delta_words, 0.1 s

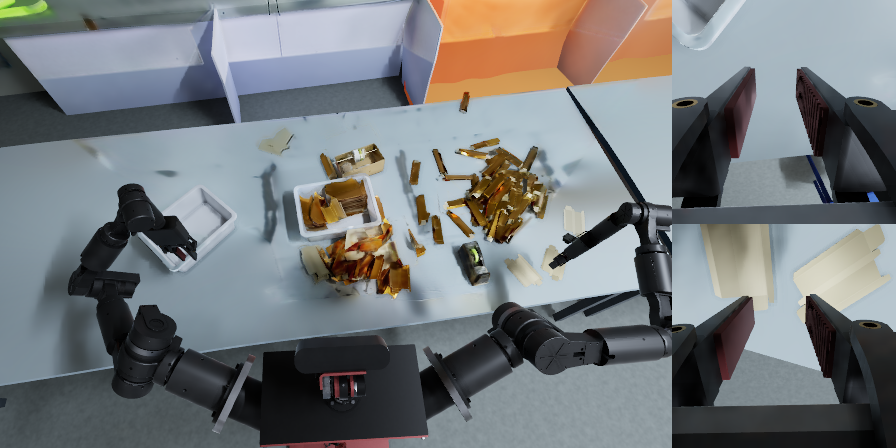R 776 1184 494, 3 100 3, 87 -4 50, 39. L -474 1082 473, 2 100 0, 100 -2 6, 29. Camera 1313, 0 88 48, 100 0 0

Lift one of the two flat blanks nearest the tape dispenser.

R left 2 down 50 near 1 tipnear 1 tipleft 1 open 1 L open 1
